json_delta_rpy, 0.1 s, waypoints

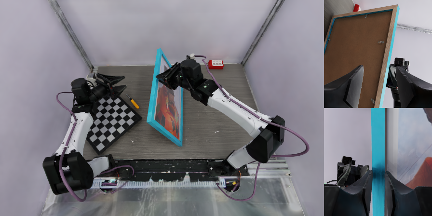R 361 36 308, 72 60 -35, -5 -46 -89, 20. L 356 218 287, 80 -58 -18, 21 -1 98, 49. Camera -116 16 856, 50 2 -87, 0 -100 -2

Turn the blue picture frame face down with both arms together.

{"right": {"position": {"x": 10.6, "y": -32.5, "z": 15.6}, "rotation": {"roll": 9.1, "pitch": -2.3, "yaw": -4.1}, "grip": 0.00}, "left": {"position": {"x": -12.6, "y": -56.3, "z": 42.0}, "rotation": {"roll": -9.2, "pitch": -10.4, "yaw": -2.7}, "grip": 0.56}}
